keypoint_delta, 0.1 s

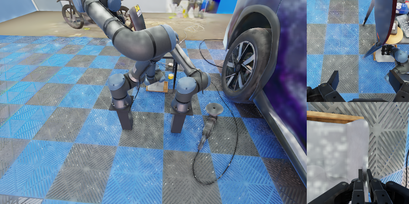R 35 953 1303, 4 84 53, 9 -53 84, 9. L -273 308 1051, 5 87 48, 100 -2 -7, 87. Camera 1054, 0 73 68, 100 0 0

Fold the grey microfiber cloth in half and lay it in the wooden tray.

R510501516505491516503499501
